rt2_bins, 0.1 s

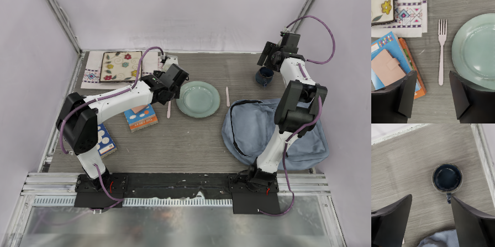R 515 -411 154, 77 -11 -63, -26 -95 -15, 69. L 360 55 156, 78 8 -62, 0 -99 -13, 54. Camera -184 -14 863, 47 -2 -88, 0 -100 2

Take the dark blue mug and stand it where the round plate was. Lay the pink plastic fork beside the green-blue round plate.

1 128 128 128 128 128 128 52 128 128 128 128 128 128 94
